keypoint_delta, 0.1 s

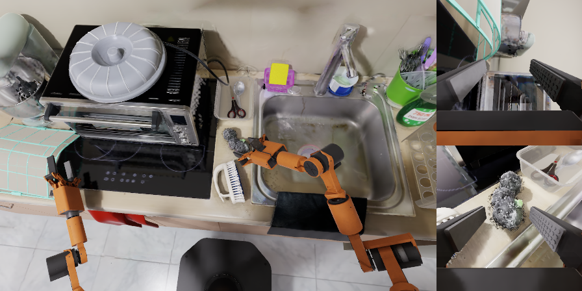R 57 845 371, -50 71 50, 71 0 71, 70. L -571 773 301, -40 -10 91, -7 -99 -14, 71. Camera 1037, -3 91 41, 100 4 0

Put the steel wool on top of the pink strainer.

R509479490496501498503501504 L500500500500496499500504500
